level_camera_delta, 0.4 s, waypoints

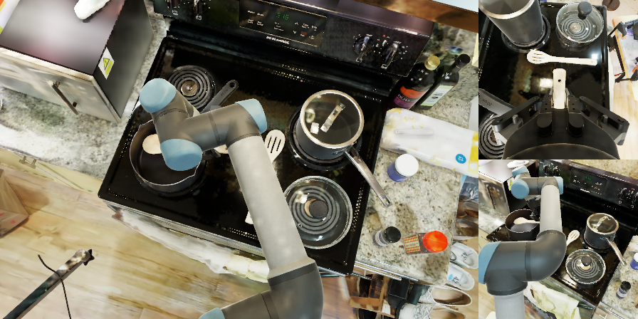R -63 1018 355, 38 92 -9, -21 0 -98, 23. Camera 1211, 0 95 30, 100 0 0

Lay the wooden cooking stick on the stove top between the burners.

R550484490510500545477
